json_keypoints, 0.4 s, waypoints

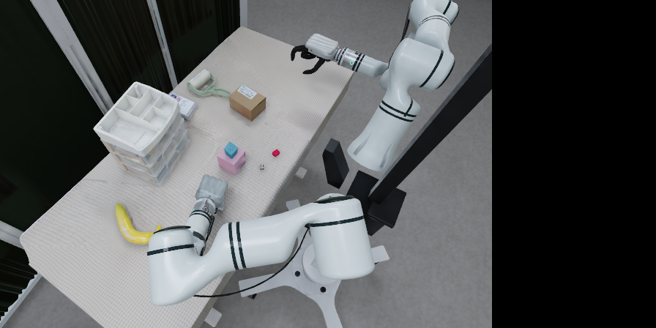R 351 -395 187, 45 51 -73, 85 0 53, 55, tips -19 87 126, -34 132 144, -33 83 87, -45 85 69, -60 80 59. L 322 149 34, 0 0 -100, 30 -95 0, 29, tips -11 94 119, 6 120 146, 14 81 85, 30 86 76, 47 83 69. Camera 31 413 915, 29 -42 -86, -83 -56 0
{"right": {"points": [296.7, -456.5, 274.7, 319.3, -395.0, 167.4, 382.9, -394.7, 207.2], "thumb": [-19.2, 87.4, 125.6], "index": [-34.2, 132.5, 143.6], "middle": [-33.0, 82.5, 87.4], "ring": [-44.7, 84.7, 69.1], "little": [-60.3, 79.5, 59.3]}, "left": {"points": [322.7, 149.8, 153.9, 329.7, 125.8, 34.0, 315.0, 173.0, 33.9], "thumb": [-11.0, 93.9, 118.5], "index": [5.7, 119.8, 146.1], "middle": [13.7, 81.2, 84.9], "ring": [30.1, 85.6, 76.0], "little": [46.7, 83.4, 69.4]}}

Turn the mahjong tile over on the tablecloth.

{"right": {"points": [296.6, -456.5, 274.7, 316.9, -395.1, 165.9, 385.1, -394.7, 208.6], "thumb": [-19.1, 87.6, 125.3], "index": [-34.2, 132.0, 143.6]}, "left": {"points": [322.3, 150.7, 143.1, 327.5, 132.3, 23.1, 316.4, 168.2, 23.1], "index": [5.7, 119.7, 146.1]}}
